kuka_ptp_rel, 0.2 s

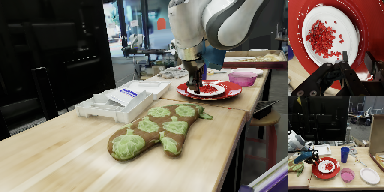R joints 3 -15 20 -155 -39 137 25, 401 69 52, 23 -45 -86, -40 77 -50, 35. Camera -78 585 270, 82 -47 -32, -52 -85 -9

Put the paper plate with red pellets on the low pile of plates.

PTP_REL {A1 -1.07, A2 1.65, A3 0.06, A4 0.07, A5 -2.10, A6 1.14, A7 1.68}
GRIP(34.4)
